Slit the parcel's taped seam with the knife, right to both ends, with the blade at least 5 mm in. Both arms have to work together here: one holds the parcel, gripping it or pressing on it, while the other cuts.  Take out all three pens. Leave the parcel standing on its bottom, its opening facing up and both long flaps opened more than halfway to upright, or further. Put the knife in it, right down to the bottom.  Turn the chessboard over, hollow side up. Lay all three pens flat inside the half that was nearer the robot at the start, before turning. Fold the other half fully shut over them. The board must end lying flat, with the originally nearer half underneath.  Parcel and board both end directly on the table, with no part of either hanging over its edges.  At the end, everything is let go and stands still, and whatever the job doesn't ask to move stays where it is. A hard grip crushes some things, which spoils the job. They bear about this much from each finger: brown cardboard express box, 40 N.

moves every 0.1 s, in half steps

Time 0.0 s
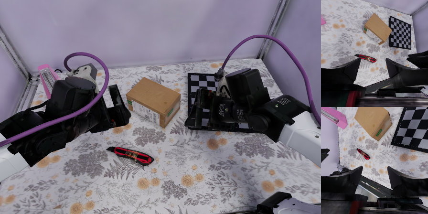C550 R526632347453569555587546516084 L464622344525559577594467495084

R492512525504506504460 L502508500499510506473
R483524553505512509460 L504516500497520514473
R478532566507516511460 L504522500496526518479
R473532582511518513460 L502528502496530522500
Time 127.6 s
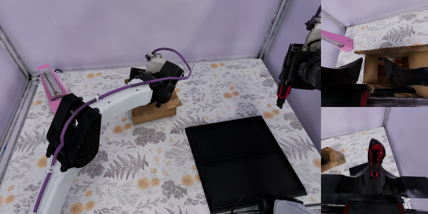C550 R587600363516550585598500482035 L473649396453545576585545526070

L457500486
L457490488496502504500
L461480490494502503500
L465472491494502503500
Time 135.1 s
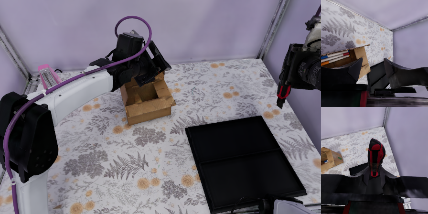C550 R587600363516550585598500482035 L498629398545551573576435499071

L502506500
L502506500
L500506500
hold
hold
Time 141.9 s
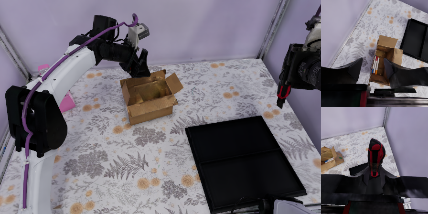C550 R587600363516550585598500482035 L483632407573557539549498413071

L481516484501520506500
L481512486502520504500
L483512486502520504500
L487510487500516502500
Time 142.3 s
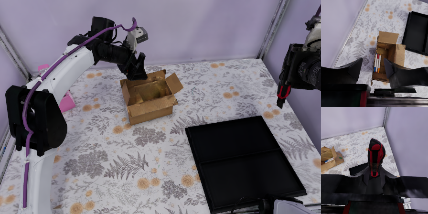C550 R587600363516550585598500482035 L481634407573558536543502410071

L491506487498512500500
L495502486496508498500
L495500486494508497500
L495500486494506497500
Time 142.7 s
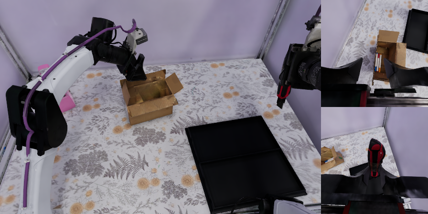C550 R587600363516550585598500482035 L480634407573558535541503409071

L495500486494506497500
L495498490494504497500
L497498492
L498496496
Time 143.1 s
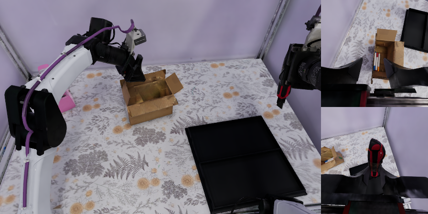C550 R587600363516550585598500482035 L480635405575559532539500408071

hold
hold
hold
L502504502
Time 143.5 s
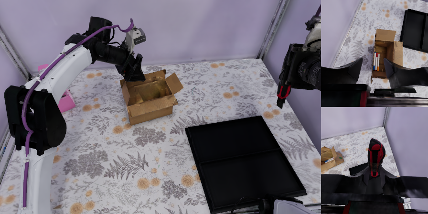C550 R587600363516550585598500482035 L480634405575558531539500408071

L500504502
hold
hold
hold
L508528505497498510480
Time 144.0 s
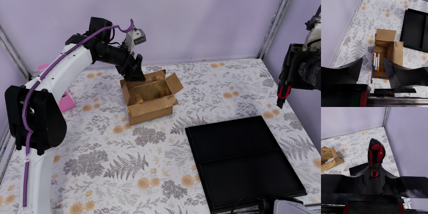C550 R587600363516550585598500482035 L480634405575558531539499408068

L514556505492496519480
L514574505490496525485
L506586501487494529500
L493564489490496523500
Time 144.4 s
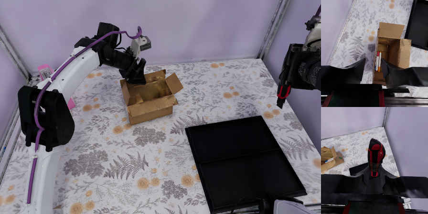C550 R587600363516550585598500482035 L481644407569566529540498408051

L475536486496498518500
L463506485501500510500
L460498480499502508500
L463482487503500506500
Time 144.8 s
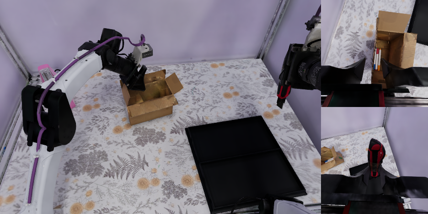C550 R587600363516550585598500482035 L479649405567570527539498408051

L461478484504502502500
L464478479
L466478477504506498500
L476478482504504498500
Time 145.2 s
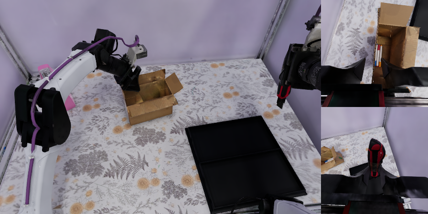C550 R587600363516550585598500482035 L474649404566570526538499408051

L481480484505508494500
L487484485507510493500
L485486485507514493500
L483490484507514493500
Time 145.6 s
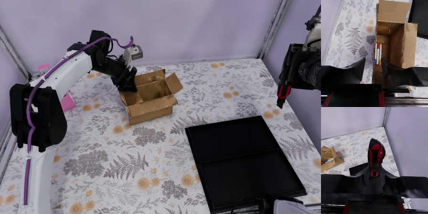C550 R587600363516550585598500482035 L472649403569568525536498407051

L489490487507512495500
L495492486505510494500
L499488486504506496500
L501488486504504498500
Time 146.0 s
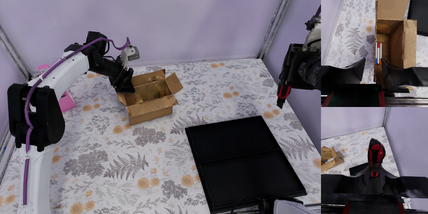C550 R587600363516550585598500482035 L470650403571566523532499405051

L503488488
L503486488
L505486490
L503484492
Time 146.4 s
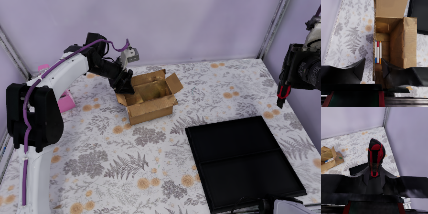C550 R587600363516550585598500482035 L470651402571566523532499405051

L502482496
L502482500
L502484502
L502492502
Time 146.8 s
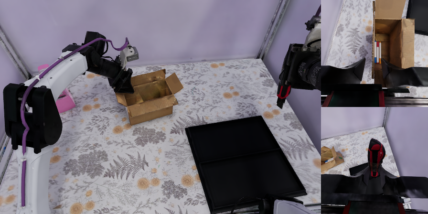C550 R587600363516550585598500482035 L470649402571566524531500405051

hold
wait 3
L510522505503500494492
L519546508503500488492
L517548508503500488484
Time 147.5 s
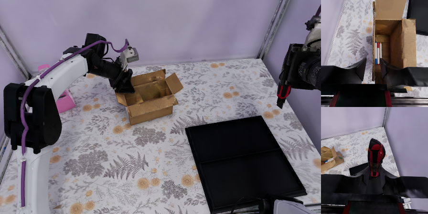C550 R587600363516550585598500482035 L471651402573564524531501405043

L512538505501500492484
L507512507503500494484
L506508505500500496484
L502514498496498498484
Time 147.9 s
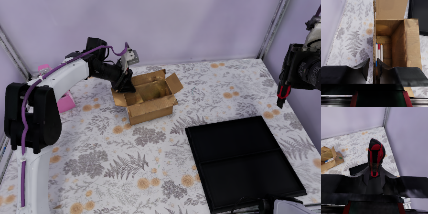C550 R587600363516550585598500482035 L472652404575561526530503405020

L501516494494498499485
L501518494494498499489
L498514496494498501492
L501478492498498502494
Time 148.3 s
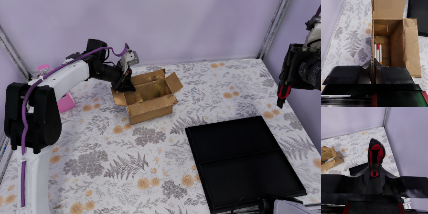C550 R587600363516550585598500482035 L472653403576560525531500405003

L503446486
L528422476506500505500
L553398469512502505500
L581398473524504504499
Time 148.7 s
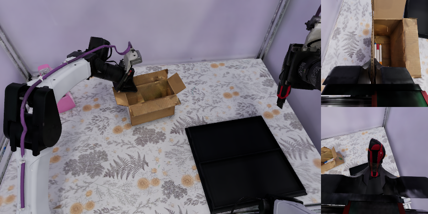C550 R587600363516550585598500482035 L476649399575562523530500405003

L592406478532504505499
L591428488534502505499
L556458501526498504499
L552472507526496504499
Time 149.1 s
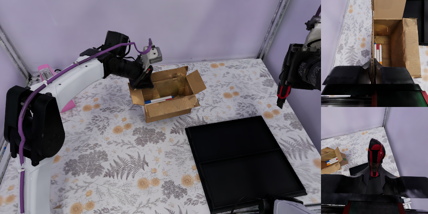C550 R587600363516550585598500482035 L492641394575560526523512404003

L556474507528496505499
L570466504532496505499
L558456507530496503499
L568446504532498501499
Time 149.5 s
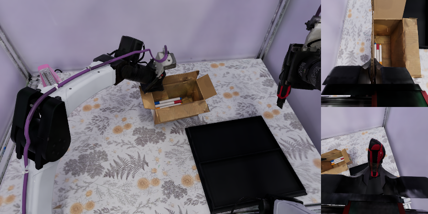C550 R587600363516550585598500482035 L502642392574561529521520404003

L566444506534496501499
L574442509538496503499
L553444515532494501499
L561442512534496501499
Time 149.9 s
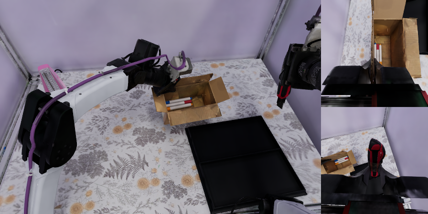C550 R587600363516550585598500482035 L512641389573561533518529406003

L569438514538498499499
L583434516542498500499
L564438526538496497499
L574446523538498499499
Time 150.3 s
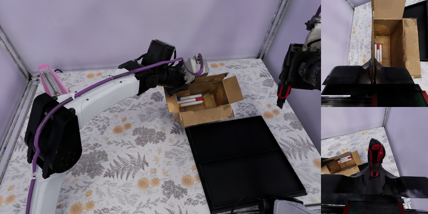C550 R587600363516550585598500482035 L522634386573557538516540410003

L576462525536498501499
L586470522538498505499
L562476526532496503499
L569476516536496503499
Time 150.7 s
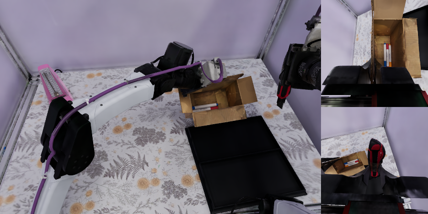C550 R587600363516550585598500482035 L533633385573554542513549414003

L573472513540496504499
L577464517542496502499
L565476512552496503499
L552492501558496503499
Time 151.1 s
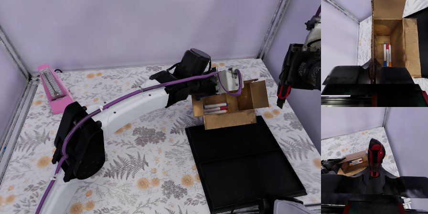C550 R587600363516550585598500482035 L544633382572551547508561421003

L530504499560494503499
L512500501558490501499
L505460509559490495499
L503440508547492492499
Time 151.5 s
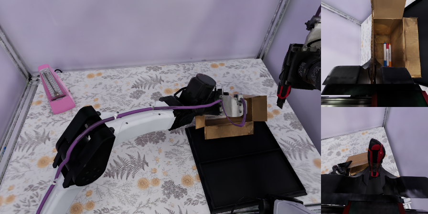C550 R587600363516550585598500482035 L547643378571545555504575434003

L503444508541492494499
L499448512537492493499
L495450512537492493499
L495452508535492493499
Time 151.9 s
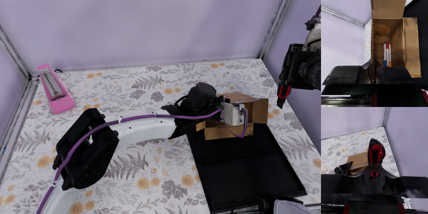C550 R587600363516550585598500482035 L548643377571539559503582442003

L495454506535490495499
L496456504533490495499
L495454508529490495499
L493452511523490494499
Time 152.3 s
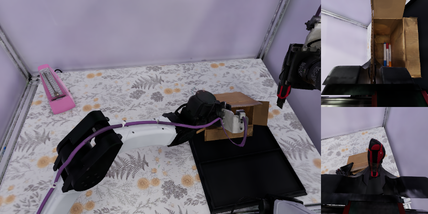C550 R587600363516550585598500482035 L548644376571534561502586449003

L493450515519490494499
L492450517517490493499
L493450515515492493499
L495450514515492493499
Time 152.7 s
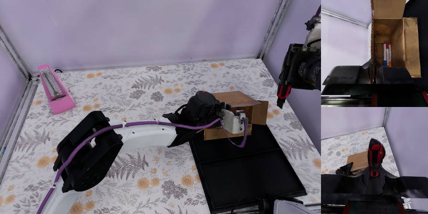C550 R587600363516550585598500482035 L548644376570533563502587452003

L495454512513494493499
L497458510511494493499
L499464506507498493499
L500472502505498494499
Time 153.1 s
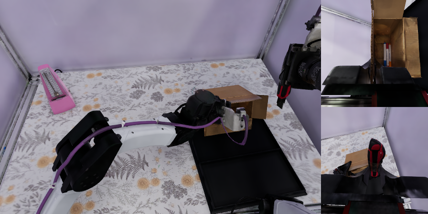C550 R587600363516550585598500482035 L547640378569529566505589456003

L502484500
L502494498
L502504498
L504508498
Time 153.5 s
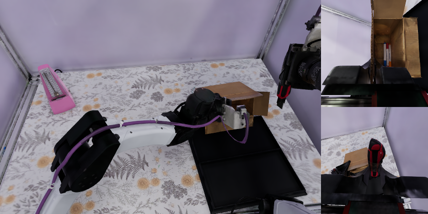C550 R587600363516550585598500482035 L547637378569527567507590457003

L502506498
L502506498
L502506498
L502506498
L502506498
L502506500
L502506500
L502506500
L502506500
L502504500
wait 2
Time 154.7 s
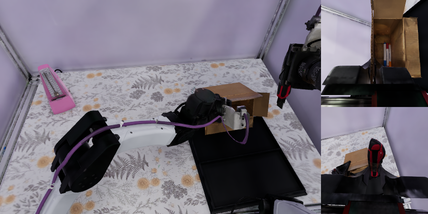C550 R587600363516550585598500482035 L547638378569527567506590457003

hold
hold
hold
L500504500
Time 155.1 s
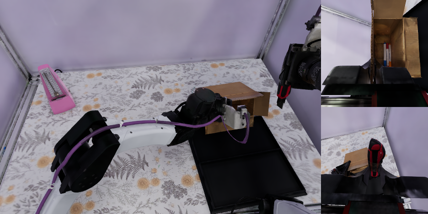C550 R587600363516550585598500482035 L547637378569527567507590457003

L500506500
L500506500
L501532492514500503499
L504556482526500504499
L501566484539500508499
L497582490545498512499
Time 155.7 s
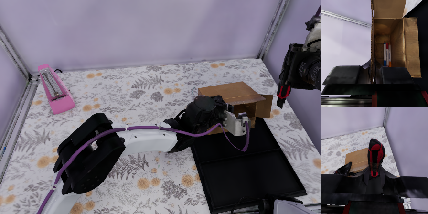C550 R587600363516550585598500482035 L549640375570520568506594467003

L492568495551496515499
L486538497557494511499
L485510487558492507499
L486514479555492509499
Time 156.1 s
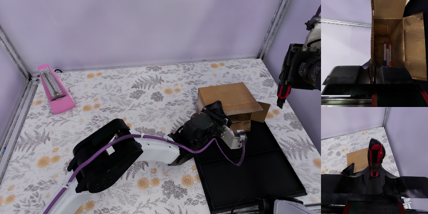C550 R587600363516550585598500482035 L549644375570508571502599487003

L489514469551494511499
L489514467549494510499
L486516473541494510499
L484518478533494509499
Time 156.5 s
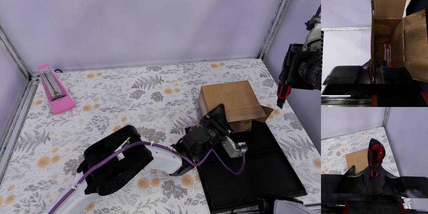C550 R587600363516550585598500482035 L551643369570492571499599512003

L482520482527494508499
L481522484523494508499
L483524484521496508499
L485532483519496508499
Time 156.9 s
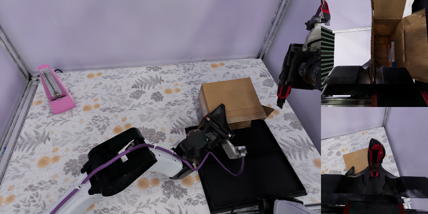C550 R587600363516550585598500482035 L551641368569484571498597524003

L487536483519496510499
L488536481519496510499
L490534481519496510499
L490530481519498510499
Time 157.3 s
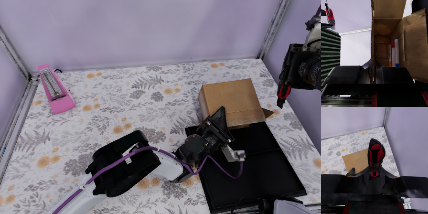C550 R587600363516550585598500482035 L551642365569480570496595532003

L489526485513498507499
L489526491509498507499
L489526493506498505499
L488528495
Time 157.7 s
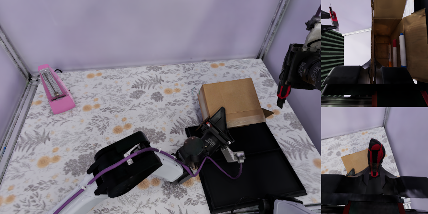C550 R587600363516550585598500482035 L550641365568476569495593536003

L490532495
L490534495499498506499
L492536497497498508499
L494530497497500506499
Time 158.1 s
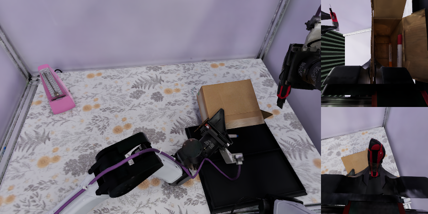C550 R587600363516550585598500482035 L550643364568476569495592538003

L498520498
L500520500
L500518502495500506499
L502518502495500506499
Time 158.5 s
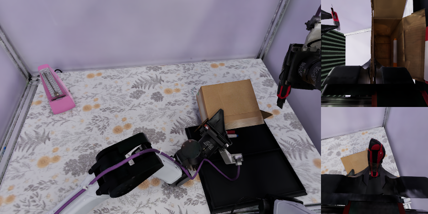C550 R587600363516550585598500482035 L549642364568475569495592539003

L502518502495500506499
L502518504495500506499
L502518504495500506499
L502518502495500506499
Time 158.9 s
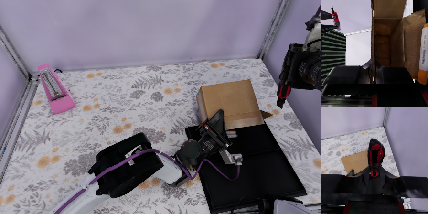C550 R587600363516550585598500482035 L549643363568475568495592539003

L502518502495500506499
L502518502495500506499
L502516502495500506499
L502516504495500506499
L502516504495500506499
L502516504495500506499
L502516502495500506499
L502514502496500504499
L502512502
L502512502
L500512502
L500512502
L500510502
L500510502
L502510502
L500510502
L500510502
L500510502
L500498504492500501499
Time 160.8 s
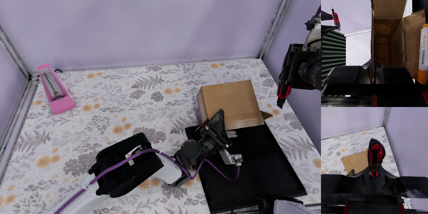C550 R587600363516550585598500482035 L549643363569475568495592539003

L499484506490500501499
L499472510486500501499
L499460512484498499499
L497462508490498495499
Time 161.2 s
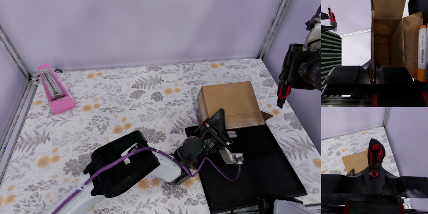C550 R587600363516550585598500482035 L550643364570483569493595531003

L498462504496498496499
L501466492499498494499
L502466480499500494499
L503464472495498493499
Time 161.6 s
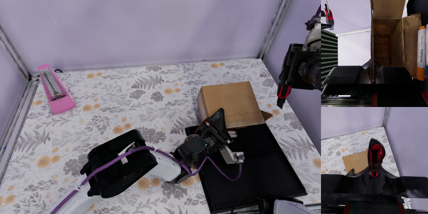C550 R587600363516550585598500482035 L550642364570486570493596526003

L501464468495498493499
L503460472491498491499
L502452478491498491499
L500432500487500489499
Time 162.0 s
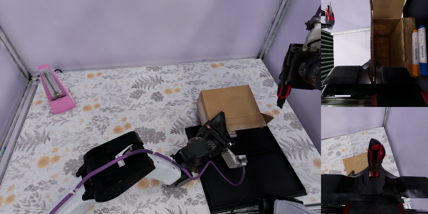C550 R587600363516550585598500482035 L549643361568492573493598518003

L499416514483500488499
L503420512489502489499
L505422507499504490499
L508426501507504487498
